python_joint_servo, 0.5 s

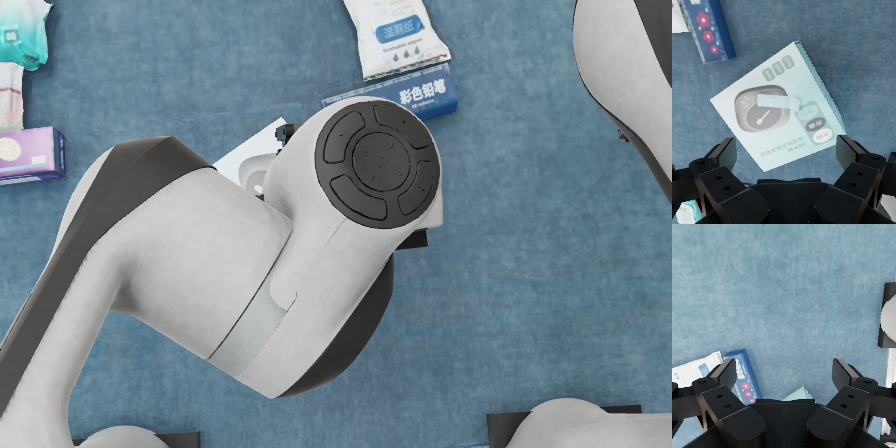R joints -1 -41 1 -154 1 112 46, 326 -249 316, -1 1 -100, -100 3 1, 85. L joints -9 -41 -43 -164 -15 131 6, 254 40 214, 18 19 -97, -98 -6 -19, 85. Camera 71 9 903, 24 -1 -97, -6 -100 0
right.servo_j([-0.016, -0.713, 0.010, -2.688, 0.014, 1.963, 0.802])
right.gripper.move(0.085)
left.servo_j([-0.165, -0.709, -0.748, -2.864, -0.261, 2.285, 0.104])
left.gripper.move(0.085)

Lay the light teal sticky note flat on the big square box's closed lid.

left.servo_j([-0.194, -0.729, -0.715, -2.852, -0.296, 2.234, 0.161])
